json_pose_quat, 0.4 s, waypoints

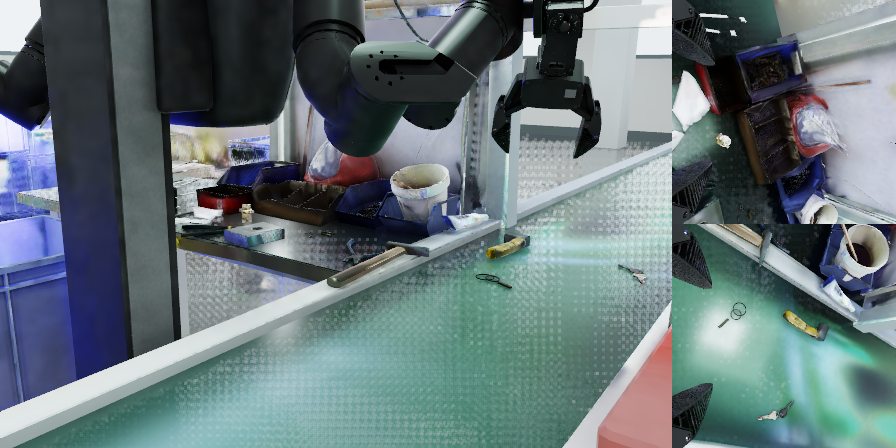R 264 -435 229, 50 25 -83, 39 -92 -4, 92. L 269 438 241, 75 -33 -58, -40 -92 1, 92. Camera -711 -795 364, 77 60 -24, 61 -79 0
{"right": {"position": [0.264, -0.435, 0.229], "rotation": [0.076, -0.939, -0.183, -0.282], "gripper": 0.092}, "left": {"position": [0.269, 0.438, 0.241], "rotation": [0.096, 0.871, -0.178, 0.448], "gripper": 0.092}}

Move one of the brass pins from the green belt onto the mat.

{"right": {"position": [0.276, -0.424, 0.212], "rotation": [0.078, -0.937, -0.219, -0.262]}}
